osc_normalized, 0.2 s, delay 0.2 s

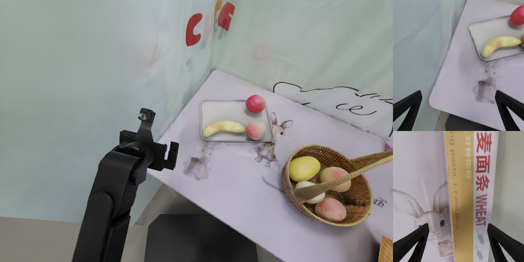R 253 -721 60, -1 -26 -97, -60 -77 21, 78. L 433 133 210, 69 -18 -71, -25 -97 0, 99. Base. Camera 218 24 648, 50 0 -87, 0 -100 0

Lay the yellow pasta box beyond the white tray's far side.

[-0.043, -0.031, -0.016, -0.021, 0.023, 0.034, -0.56, 0.000, 0.000, 0.000, 0.000, 0.000, 0.000, -0.98, 0.000, 0.000, 0.000]
